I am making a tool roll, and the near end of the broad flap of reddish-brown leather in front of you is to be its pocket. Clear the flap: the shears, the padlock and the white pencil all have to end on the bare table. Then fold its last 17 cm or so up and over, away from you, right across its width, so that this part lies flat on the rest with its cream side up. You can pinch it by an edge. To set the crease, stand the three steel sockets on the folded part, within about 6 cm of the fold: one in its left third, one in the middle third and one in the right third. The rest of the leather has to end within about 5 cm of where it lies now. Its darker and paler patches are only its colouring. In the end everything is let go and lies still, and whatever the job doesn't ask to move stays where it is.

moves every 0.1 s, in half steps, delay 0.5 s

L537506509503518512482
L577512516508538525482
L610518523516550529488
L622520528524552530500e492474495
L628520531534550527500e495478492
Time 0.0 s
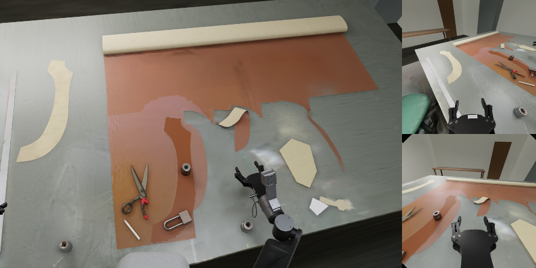C559 R575762376467526590594497535071e574790254 L367760334535556575591499458071e389745220

L630528527538548525500
L626526528545542516500
L624518530552540508500
L622520528554536506500
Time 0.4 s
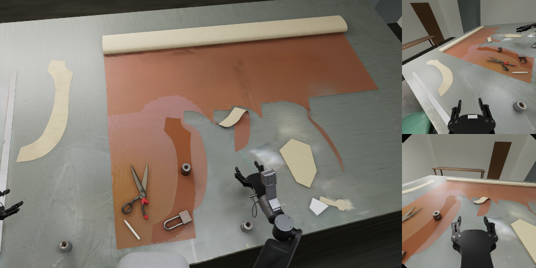C559 R575762376467526590594497535071e574790254 L386762339546555570571524434053e389744220

L622518528554536504500
L624518526543538512500
L622520528535536519500
L622514528524536530500
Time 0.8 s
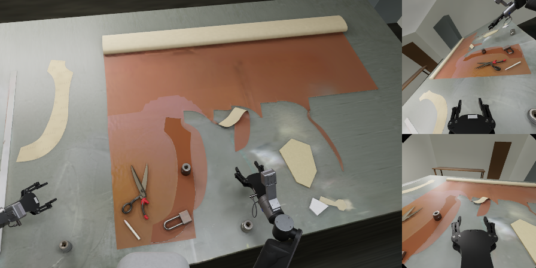C559 R575762376467526590594497535071e574790254 L412766346561538569543557430053e388744222

L620514526513534541500
L605506523500528548500e491500584
L591502517492524552500
L577500514488520553500
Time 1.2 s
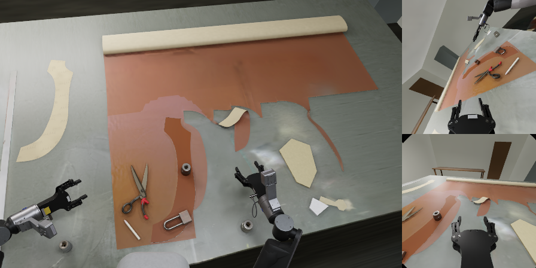C559 R575762376467526590594497535071e574790254 L436770351576523561520581445053e386746232

L571494514486516553500
L565494511488516551500
L561494511488518547500
L549498510491518539500e521452610
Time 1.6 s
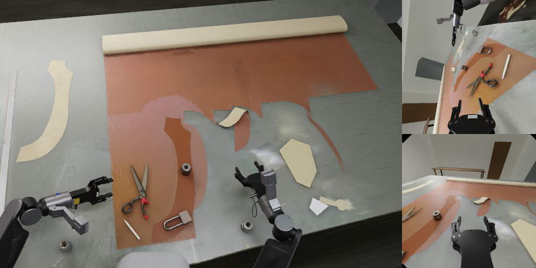C559 R575762376467526590594497535071e574790254 L457777355574551544480580443053e386749249

L539500509495516534500e503410591
L521508508495514536500
L519508508495516536500
L523514508495522538500e534390581
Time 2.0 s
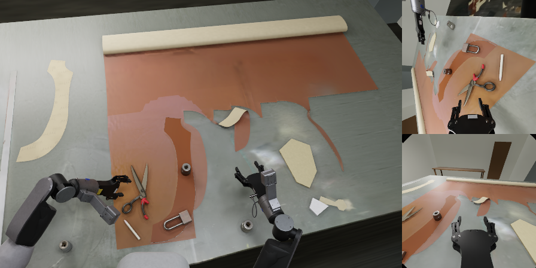C559 R575762376467526590594497535071e574790254 L468779356552580529446557438053e390749271

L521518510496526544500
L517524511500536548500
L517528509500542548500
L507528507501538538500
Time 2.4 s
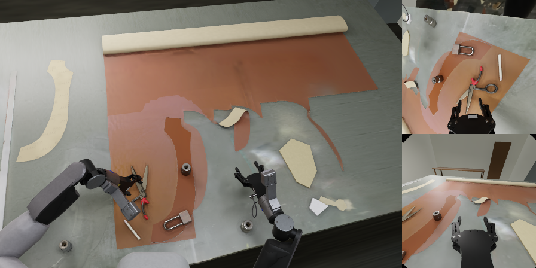C559 R575762376467526590594497535071e574790254 L475781357535592519428539443053e395735289

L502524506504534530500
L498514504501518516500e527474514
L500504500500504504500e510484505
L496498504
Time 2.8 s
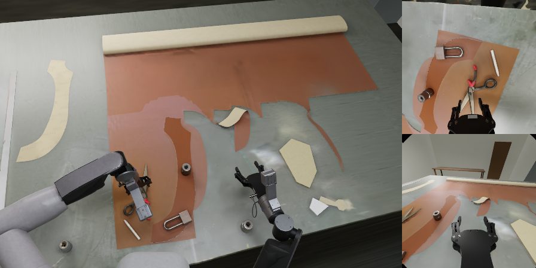C559 R575762376467526590594497535071e574790254 L480787358508599512408512463053e405717303

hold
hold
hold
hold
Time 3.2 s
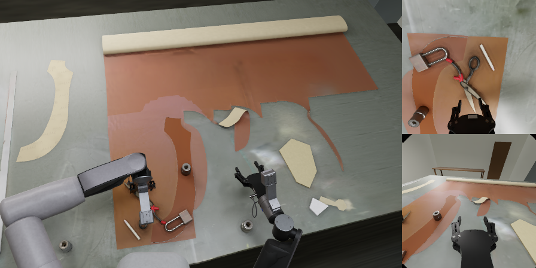C559 R575762376467526590594497535071e574790254 L480790358497599512403500477053e413710309

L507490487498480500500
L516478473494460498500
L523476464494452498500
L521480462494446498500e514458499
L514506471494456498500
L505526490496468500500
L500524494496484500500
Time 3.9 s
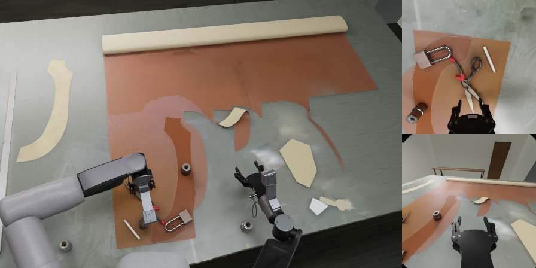C559 R575762376467526590594497535071e574790254 L481788356497600509408501462053e414707309

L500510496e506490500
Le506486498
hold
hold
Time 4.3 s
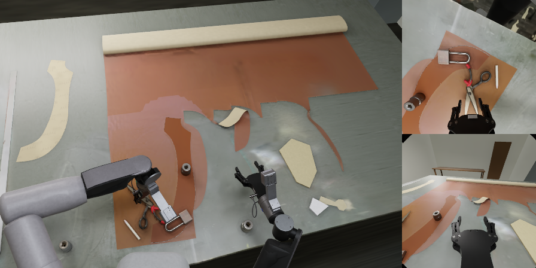C559 R575762376467526590594497535071e574790254 L484788350497600505425501434053e416702309

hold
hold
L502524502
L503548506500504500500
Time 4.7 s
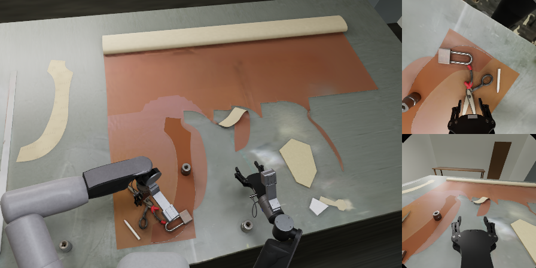C559 R575762376467526590594497535071e574790254 L484789350497600504426500432053e417703310

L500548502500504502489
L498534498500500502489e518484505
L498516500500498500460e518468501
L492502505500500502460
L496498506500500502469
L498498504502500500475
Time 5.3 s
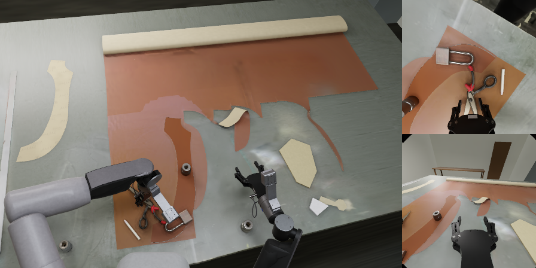C559 R575762376467526590594497535071e574790254 L485796351497600504425500434049e418703310

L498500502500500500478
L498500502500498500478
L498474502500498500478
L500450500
